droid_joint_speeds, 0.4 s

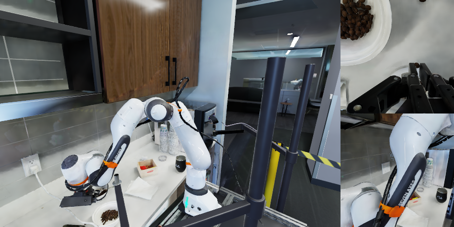R joints 40 26 10 -115 -37 132 122, 428 405 78, 25 -27 -93, 73 69 0, 8. Camera -380 715 771, 60 -76 -25, -79 -62 0

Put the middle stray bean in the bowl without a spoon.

[-0.30, -0.43, 0.28, -0.66, 0.48, 0.47, -0.78, 1.00]
